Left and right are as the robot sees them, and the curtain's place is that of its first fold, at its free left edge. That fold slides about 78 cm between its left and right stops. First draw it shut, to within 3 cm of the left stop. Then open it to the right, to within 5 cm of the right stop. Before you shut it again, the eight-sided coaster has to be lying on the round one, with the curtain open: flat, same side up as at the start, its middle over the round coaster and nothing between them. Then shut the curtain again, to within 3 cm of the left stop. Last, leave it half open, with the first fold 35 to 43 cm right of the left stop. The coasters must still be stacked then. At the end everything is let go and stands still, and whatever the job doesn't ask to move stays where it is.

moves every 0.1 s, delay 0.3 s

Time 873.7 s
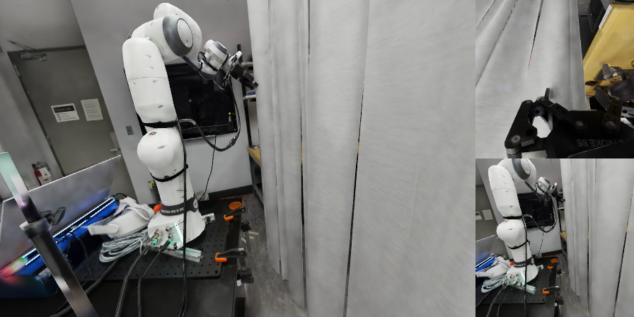C516 R533475529570571510482504598087e445440410

R511495513504499501500
R511495513504499500500
R511495513504499500500
R510495511504499500500
R509495509504499500500
R507495505504499500500
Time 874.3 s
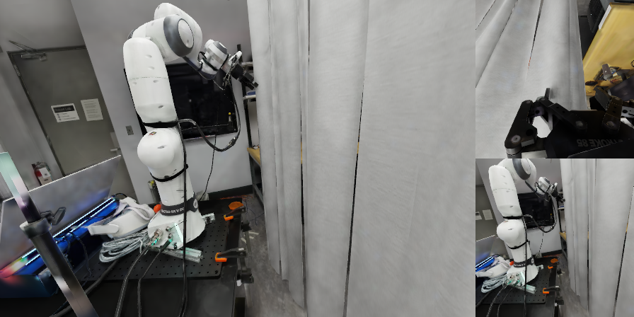C516 R533475529570571510482504598087e445440410

R505495501504499500500
R505495496504499500500
R506495491504499500500
R508495487503499500500
R509496484
R508497483
R505497482
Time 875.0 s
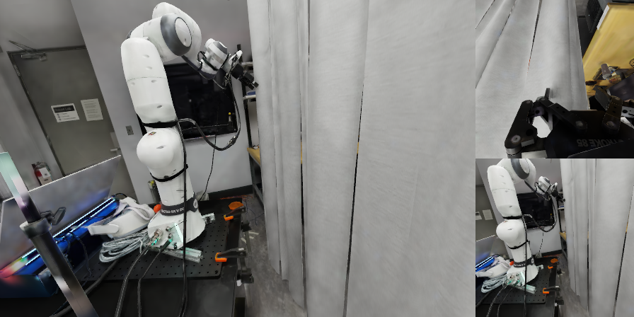C516 R533474528569571511482502598087e444439409

R504497480
R503497477
R505497469
R507497462
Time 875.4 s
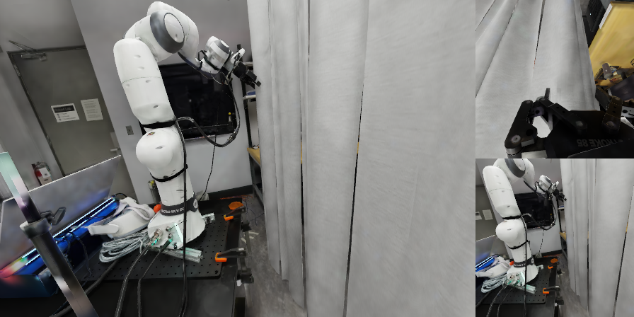C516 R536474523569572512481501598087e439439407

R509497453
R510497446
R512497440
R513497436
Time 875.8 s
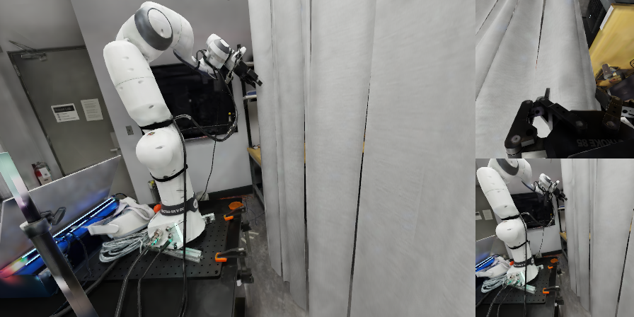C516 R537474518568572513480501598087e432438405

R513497435502502498500
R514497434502501498500
R515497435502501498500
R515497435503501498500
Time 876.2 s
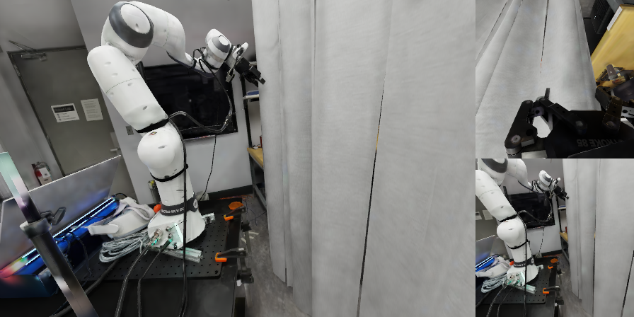C516 R539474503568572512480502598087e422439400

R516498435503501498500
R517498434503501498500
R518498432503500498500
R519498431503500499500
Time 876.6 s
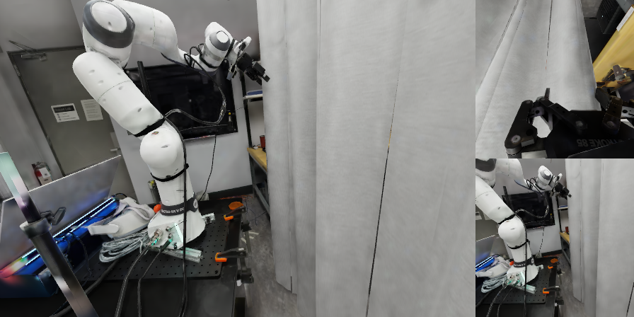C516 R542474485568572511481503598087e413440394

R520498428504500499500
R520498427504500498500
R521498428504500498500
R521498429504500498500
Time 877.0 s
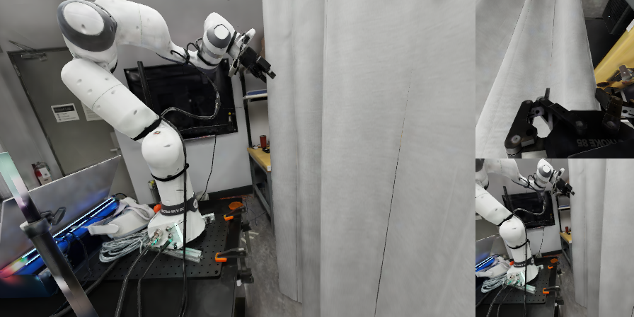C516 R545474466568572511481503598087e405443387

R520498435504500498500
R517498441503500498500
R508499455503500498500
R500499465503499498500
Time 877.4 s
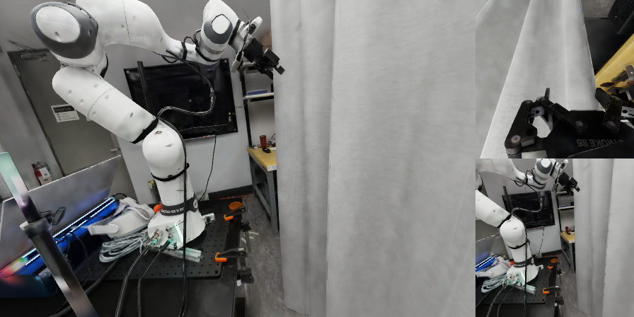C516 R550474441569572511482502598087e400446380

R487499477503499498500
R476498485
R464498493
R456499497
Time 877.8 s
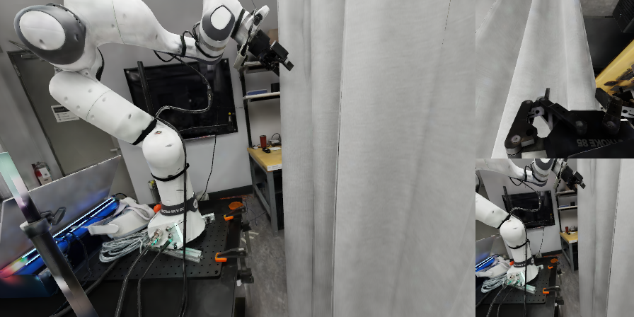C516 R551474428569572511482502598087e396449377

R455500500
R456501502
R465501504
R474502504
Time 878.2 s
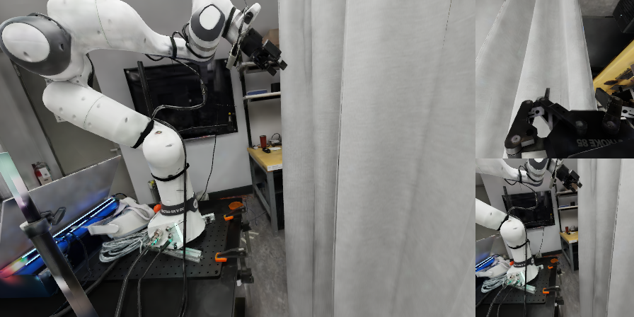C516 R543473425570571511482502598087e390453374

R484502505
R491502506
R495501506
R496501507
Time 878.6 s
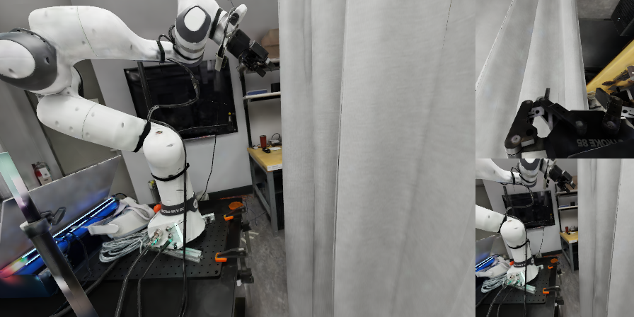C516 R533473424571570512481502598087e382460370

R497500506
R498499504
R499499502
hold
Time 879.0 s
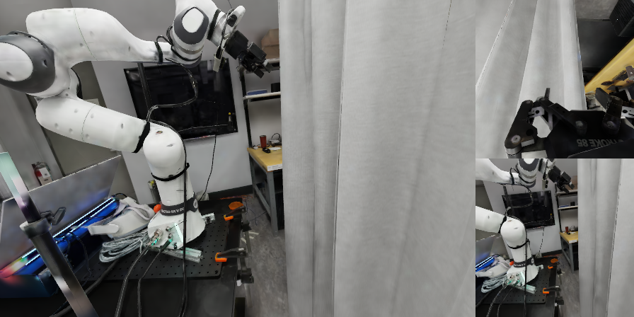C516 R533473425570570513481501598087e382462370

hold
hold
hold
hold
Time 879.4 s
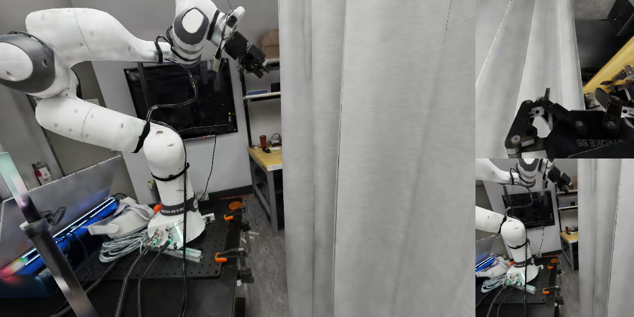C516 R532473425570570514481500598087e382462370

hold
hold
hold
hold
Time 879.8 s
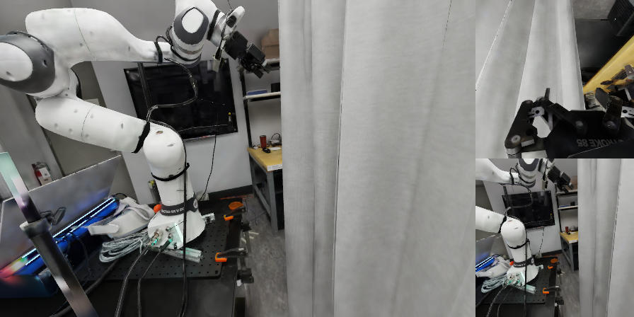C516 R532473425570570514481500598087e382462370

hold
hold
hold
hold
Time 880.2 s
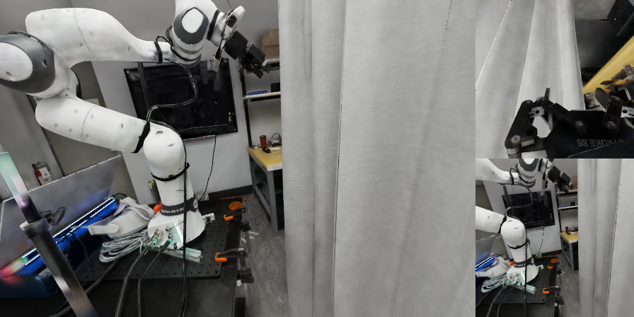C516 R532473425570570514481500598087e382462370

done
